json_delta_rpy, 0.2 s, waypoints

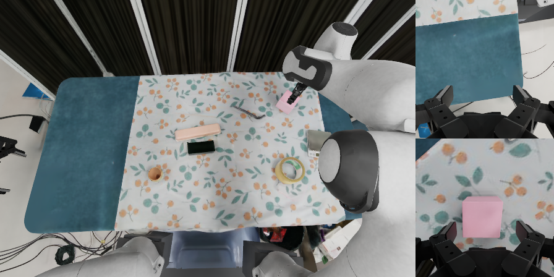R 680 -301 104, 0 1 -100, -85 52 0, 85. L 219 535 306, 0 0 -100, -100 3 0, 85. Camera 158 33 836, 36 2 -93, 10 -100 2

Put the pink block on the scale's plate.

{"right": {"position": {"x": 12.6, "y": 3.2, "z": -1.0}, "rotation": {"roll": -0.1, "pitch": 0.4, "yaw": -0.9}}}
